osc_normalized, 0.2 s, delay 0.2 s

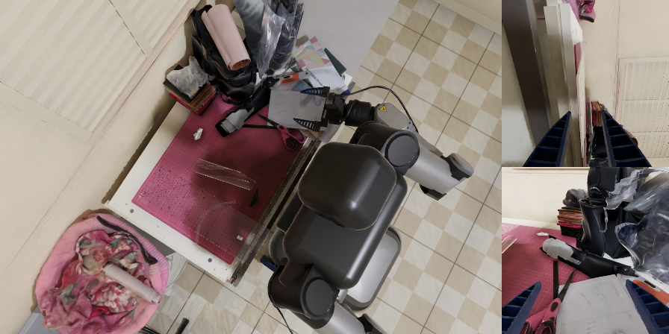R 244 -313 125, 93 27 -26, 28 -96 1, 102. L 65 228 15, 100 4 0, 0 1 100, 36. Camera 182 133 1205, 9 -15 -99, -85 -52 0

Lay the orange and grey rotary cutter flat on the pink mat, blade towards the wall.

[0.000, 0.000, 0.000, 0.000, 0.000, 0.000, -1.00, -0.002, 0.002, -0.004, 0.000, 0.000, 0.000, 0.28]
